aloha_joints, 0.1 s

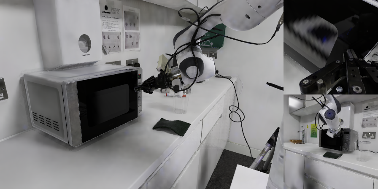R joints -3 -10 -13 -140 114 145 28, 596 -93 172, 89 31 -34, 41 -87 29, 0. Camera 96 588 395, 55 -79 -29, -82 -57 0
[-0.057, -0.171, -0.224, -2.446, 1.989, 2.535, 0.492, 0.00]

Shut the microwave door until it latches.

[-0.052, -0.099, -0.227, -2.357, 2.006, 2.501, 0.498, 0.00]
